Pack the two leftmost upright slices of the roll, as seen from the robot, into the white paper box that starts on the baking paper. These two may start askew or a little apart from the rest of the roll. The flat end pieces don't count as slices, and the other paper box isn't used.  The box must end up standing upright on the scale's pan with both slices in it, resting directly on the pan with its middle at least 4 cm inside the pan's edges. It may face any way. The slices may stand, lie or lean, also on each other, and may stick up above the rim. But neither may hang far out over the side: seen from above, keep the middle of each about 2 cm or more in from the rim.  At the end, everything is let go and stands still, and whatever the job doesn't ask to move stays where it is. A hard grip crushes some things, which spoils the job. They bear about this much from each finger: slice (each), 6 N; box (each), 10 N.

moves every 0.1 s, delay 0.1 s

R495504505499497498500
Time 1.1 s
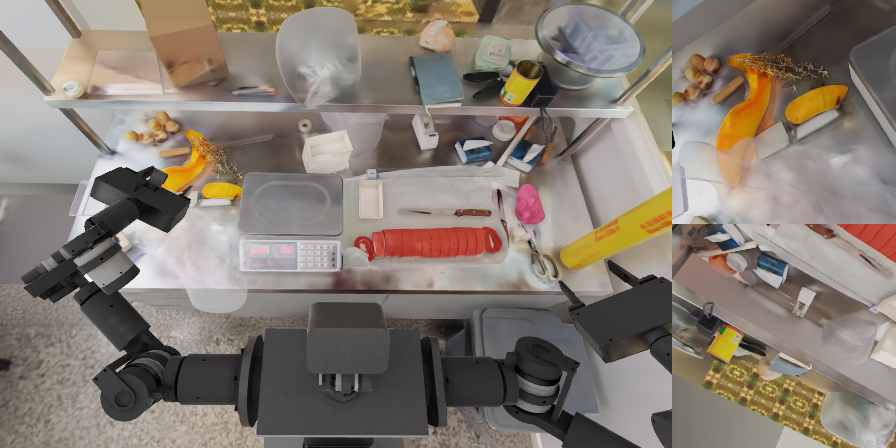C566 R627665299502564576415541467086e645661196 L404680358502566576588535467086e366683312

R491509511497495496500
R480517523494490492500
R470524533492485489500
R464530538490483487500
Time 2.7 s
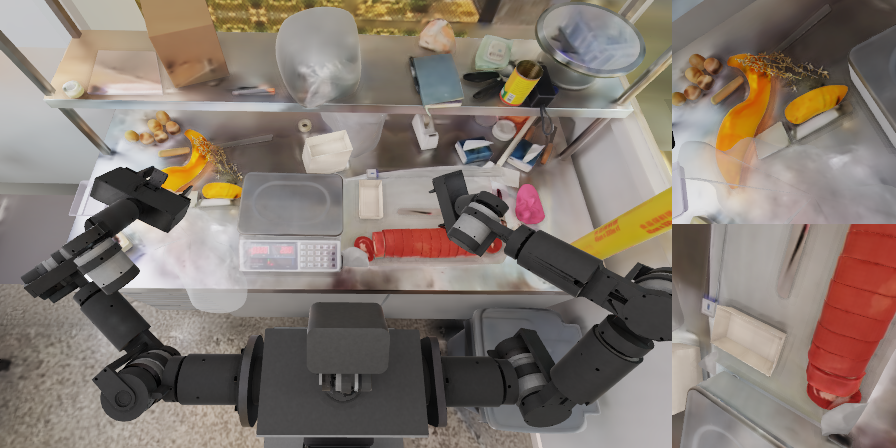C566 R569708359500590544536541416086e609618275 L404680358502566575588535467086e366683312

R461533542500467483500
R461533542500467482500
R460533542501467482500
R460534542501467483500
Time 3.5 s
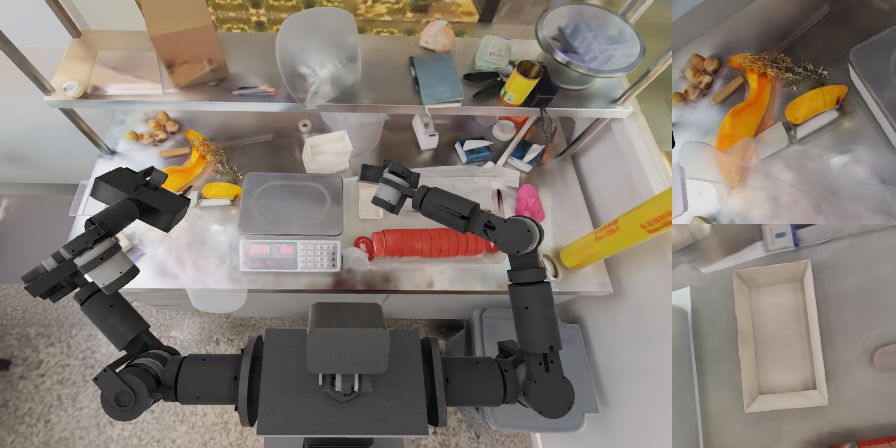C566 R536734395500588547600504493086e583647312 L404680358502566575588535467086e366683312

R492548505
R499540501
R501533500
R501517500
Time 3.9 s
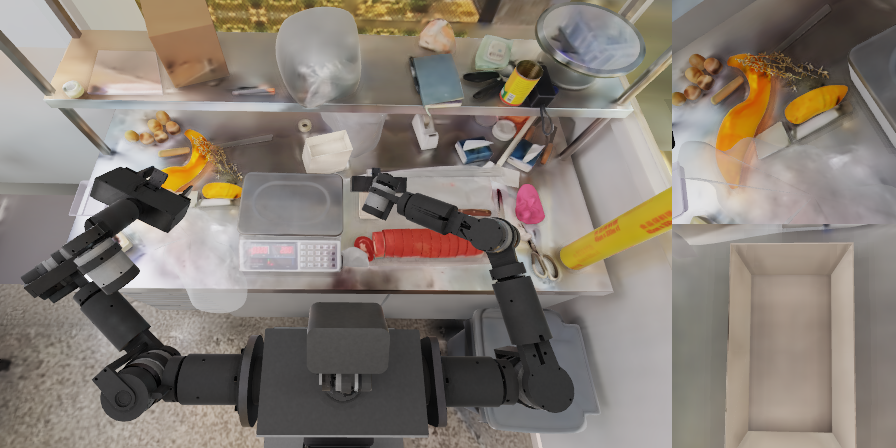C566 R533751398499588547600501500086e578659317 L404680358502566575588535467086e366683312

R501506500e502507504
Re502504503
hold
hold
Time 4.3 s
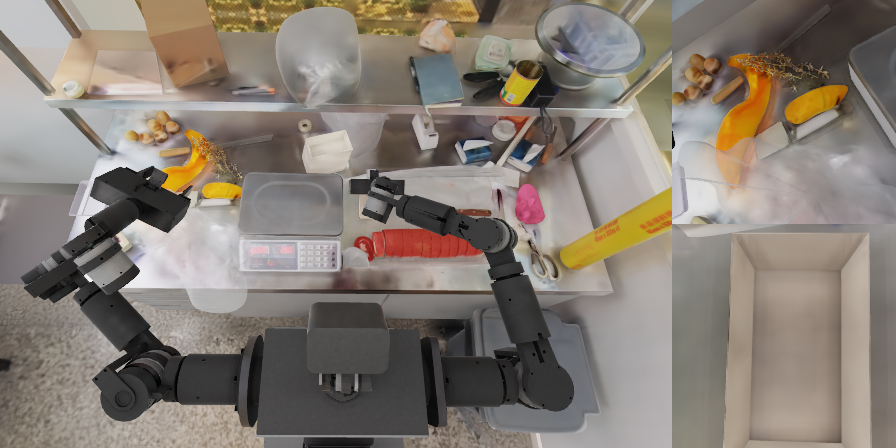C566 R532753398498588547600501501086e578661318 L404680358502566575588535467086e366683312

hold
hold
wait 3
R501508500
R503517499
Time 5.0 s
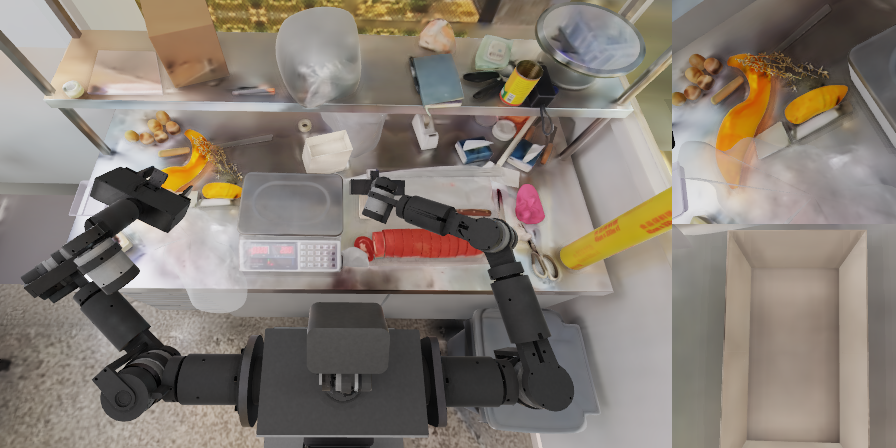C566 R532754398499588547600501501086e578661318 L404680358502566575588535467086e366683312

R502519499
R501517499
R500516500
R500516500
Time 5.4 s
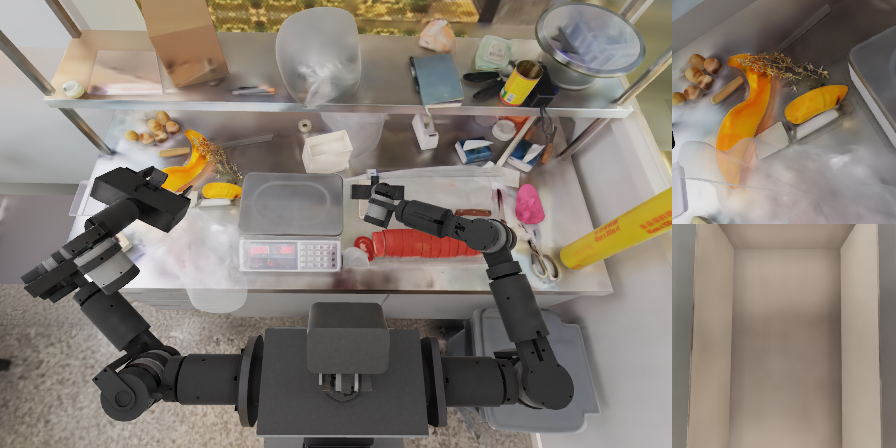C566 R533762397499588547600501500086e578665319 L404680358502566575588535467086e366683312

R500516500
R500516500e502514505
R500510500500501500490e503511504
R499503499500500500490
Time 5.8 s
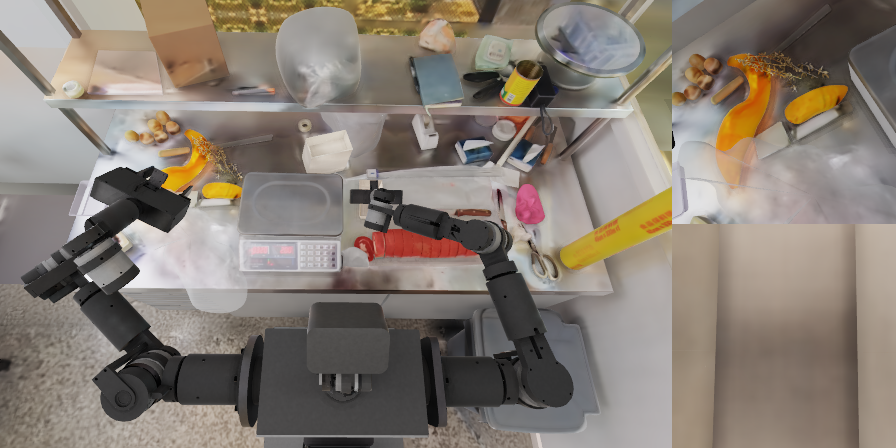C566 R533768397500588547600500500083e578669321 L404680358502566575588535467086e366683312

hold
hold
hold
hold
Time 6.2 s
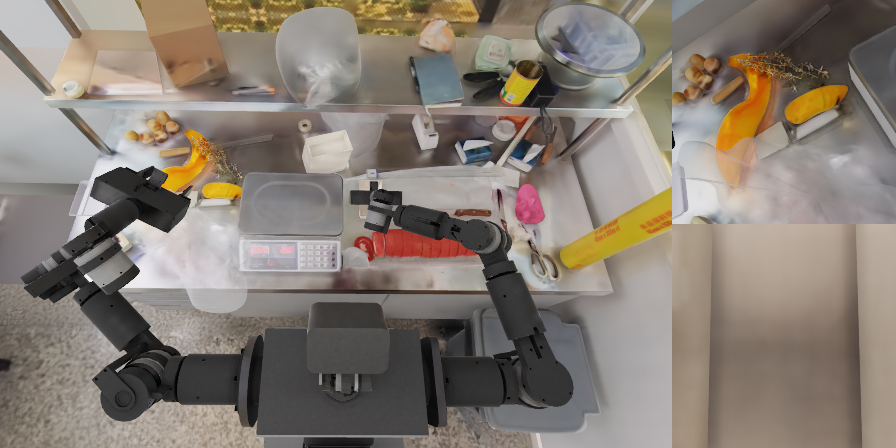C566 R533769397500588547600500500078e578669321 L404680358502566575588535467086e366683312

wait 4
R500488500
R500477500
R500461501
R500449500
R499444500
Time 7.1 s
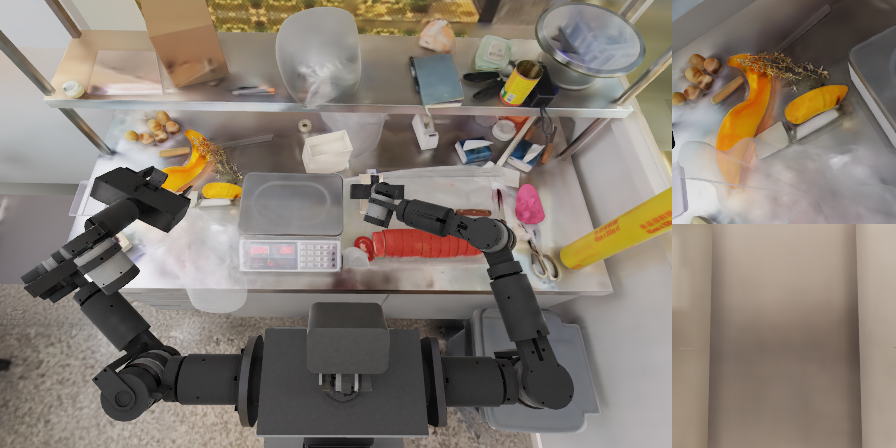C566 R533757397499588547600500501077e580663319 L404680358502566575588535467086e366683312

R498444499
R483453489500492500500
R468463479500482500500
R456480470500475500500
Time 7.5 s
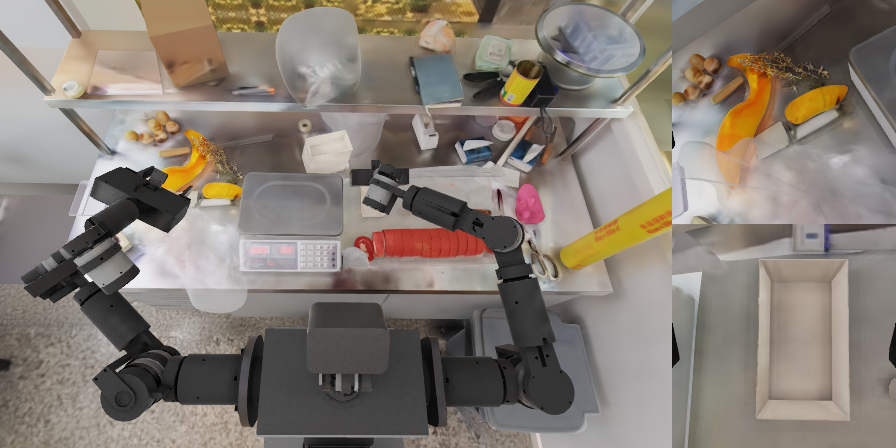C566 R529735394496588547600500509077e582653315 L404680358502566575588535467086e366683312

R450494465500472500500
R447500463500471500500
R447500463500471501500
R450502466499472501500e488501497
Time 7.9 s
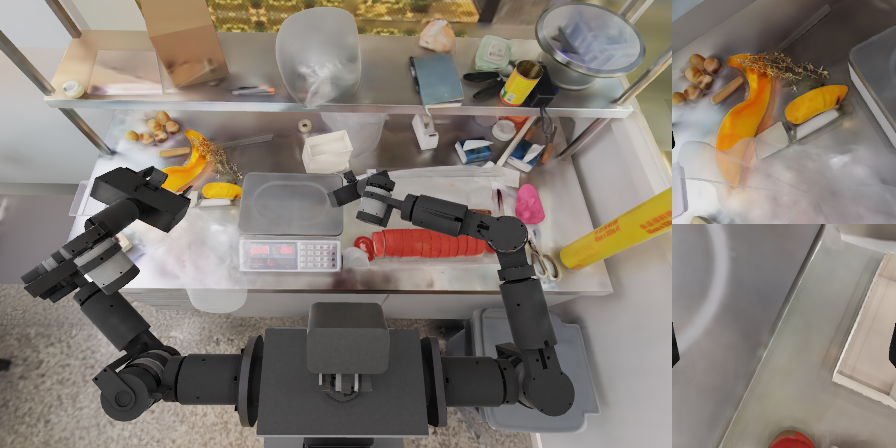C566 R508732380477588542587499549077e582650314 L404680358502566575588535467086e366683312

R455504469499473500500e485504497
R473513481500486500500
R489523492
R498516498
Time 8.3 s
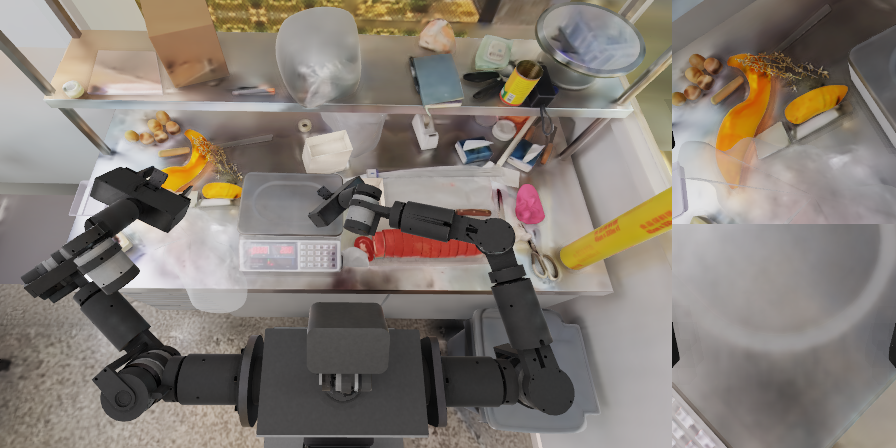C566 R492735370466588533569500572077e577652314 L404680358502566575588535467086e366683312

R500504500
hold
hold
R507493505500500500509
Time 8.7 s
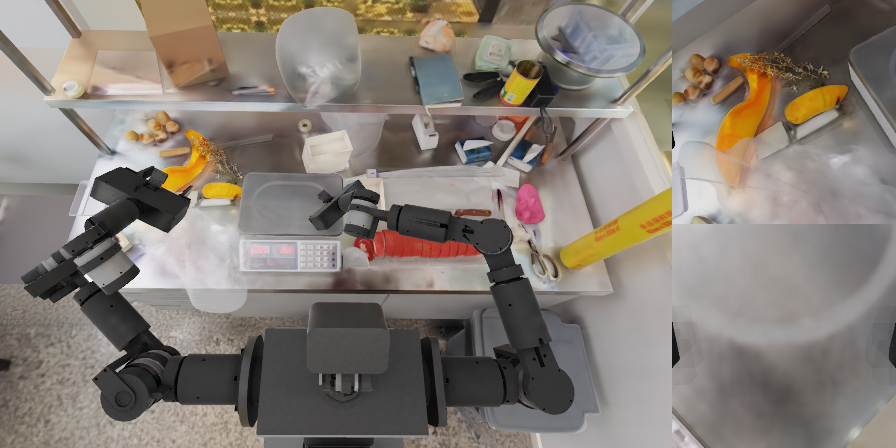C566 R493739369466588533569500572077e577653314 L404680358502566575588535467086e366683312

R515487511500500500509
R530490522500511500500
R541495531500521500500
R547498535500525500500
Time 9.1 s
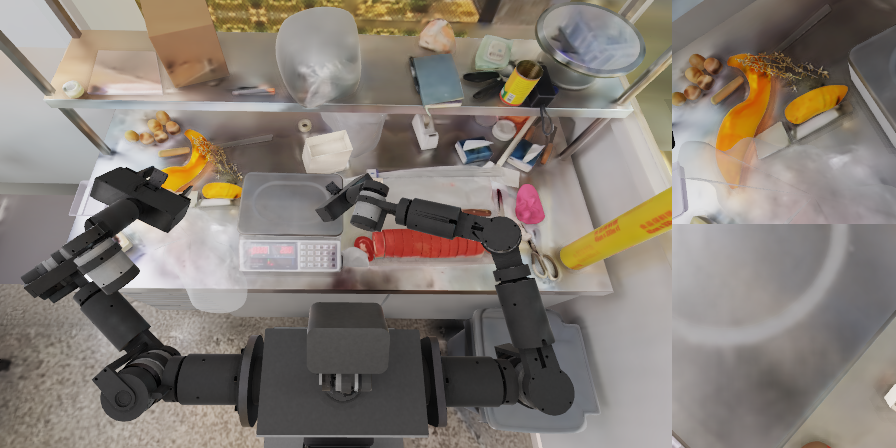C566 R501735375469588536576500565086e581651314 L404680358502566575588535467086e366683312

R548500535500527500500
R549501536500527500500e497498497
R548501536500527500500
R543509531500525500500
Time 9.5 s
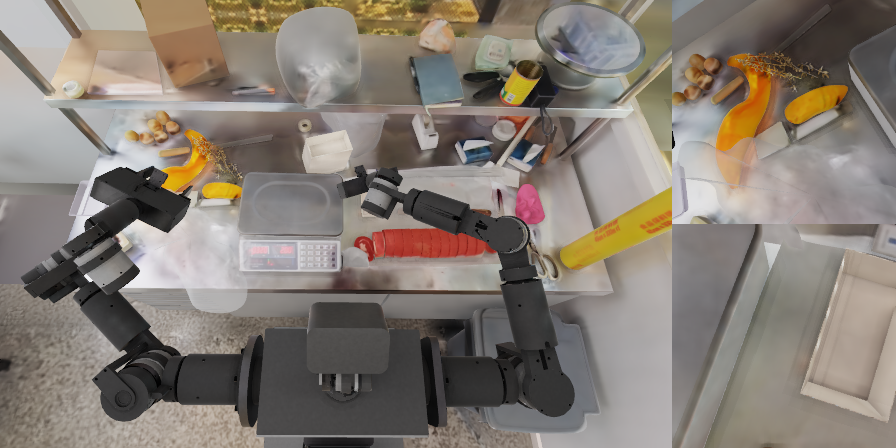C566 R522735391485588545596501529086e581650314 L404680358502566575588535467086e366683312

R537518526500522499500
R522530515500512499500
R508540505
R502536501
